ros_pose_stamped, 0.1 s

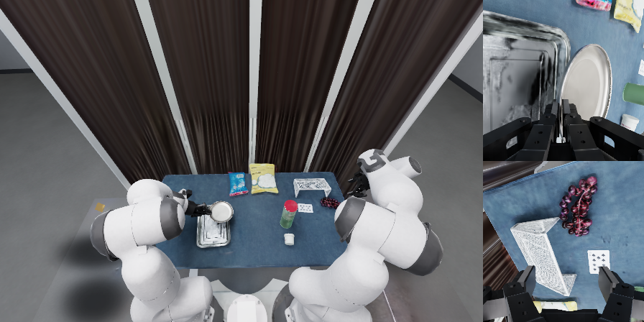R 509 -531 239, 30 30 -90, -94 26 -23, 60. L 434 221 109, 15 -69 -71, 14 -69 71, 3. Camera -105 2 1150, 66 3 -75, 1 -100 -3
right_pose: {position: {x: 0.5087, y: -0.5306, z: 0.2393}, orientation: {x: -0.606, y: 0.765, z: 0.024, w: 0.218}}
right_gripper: {position: 0.0604}
left_pose: {position: {x: 0.4343, y: 0.2205, z: 0.1087}, orientation: {x: 0.919, y: 0.094, z: 0.043, w: 0.380}}
left_gripper: {position: 0.0030}

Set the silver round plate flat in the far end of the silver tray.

right_pose: {position: {x: 0.5223, y: -0.5639, z: 0.1753}, orientation: {x: -0.456, y: 0.881, z: 0.029, w: 0.127}}
right_gripper: {position: 0.0743}
left_pose: {position: {x: 0.4376, y: 0.2630, z: 0.0656}, orientation: {x: 0.923, y: 0.087, z: 0.034, w: 0.374}}
left_gripper: {position: 0.0000}
